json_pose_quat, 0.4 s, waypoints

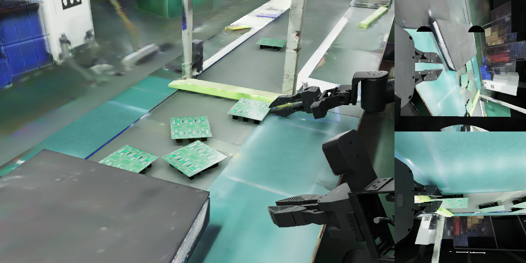R 502 -303 25, 90 -2 -44, 44 -4 90, 15. L 270 443 207, 75 -31 -58, -39 -92 -1, 18. Camera 155 971 664, 40 -77 -50, -89 -46 -1
{"right": {"position": [0.502, -0.303, 0.025], "rotation": [0.375, 0.616, 0.582, 0.375], "gripper": 0.015}, "left": {"position": [0.270, 0.443, 0.207], "rotation": [0.086, 0.870, -0.181, 0.451], "gripper": 0.018}}

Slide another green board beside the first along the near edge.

{"right": {"position": [0.487, -0.303, 0.066], "rotation": [0.375, 0.615, 0.583, 0.376], "gripper": 0.016}}
